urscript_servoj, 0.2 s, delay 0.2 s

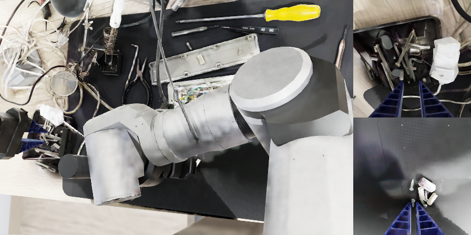R joints -66 -11 88 -99 -55 82 20, 146 56 14, 0 0 -100, -5 -100 0, 10. L joints -31 101 -69 -113 84 40 -2, 203 424 63, 0 -1 -100, 92 -40 0, 26. Camera 179 -209 696, 10 38 -92, 3 -92 -38
servoj([-1.1605, -0.1838, 1.5416, -1.7324, -0.9580, 1.4282, 0.3569]) # right
rq_move(231) # right
servoj([-0.5380, 1.7622, -1.2095, -1.9699, 1.4722, 0.6999, -0.0401]) # left
rq_move(191) # left

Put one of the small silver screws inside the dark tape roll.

servoj([-1.1614, -0.1847, 1.5402, -1.7347, -0.9593, 1.4278, 0.3540]) # right
rq_move(193) # left
